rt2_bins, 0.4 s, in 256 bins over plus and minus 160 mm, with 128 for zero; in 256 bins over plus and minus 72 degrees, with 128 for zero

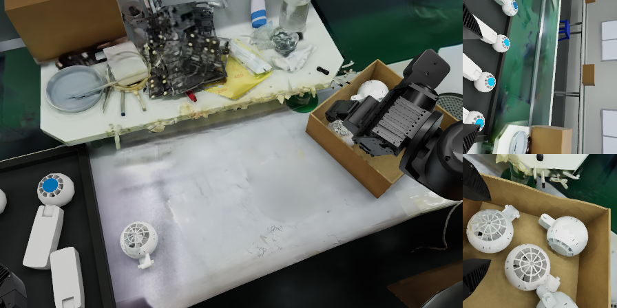R 347 -393 63, 39 -27 -88, -91 -22 -34, 69. L 474 230 230, 95 -14 -27, -15 -99 -2, 94. Camera 173 49 730, 37 -32 -88, -65 -76 0

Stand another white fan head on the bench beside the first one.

0 135 123 111 128 128 128 68 128 128 128 128 128 128 0
